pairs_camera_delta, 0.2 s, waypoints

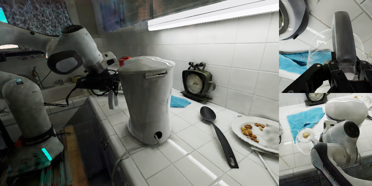R -134 -2 706, 25 61 75, -94 -5 35, 30. Camera 403, -10 -92 -37

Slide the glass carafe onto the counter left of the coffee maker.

position x=-7 y=+14 z=+20 rotation rx=-0.6 ry=-7.7 rz=-3.3 grip=-30
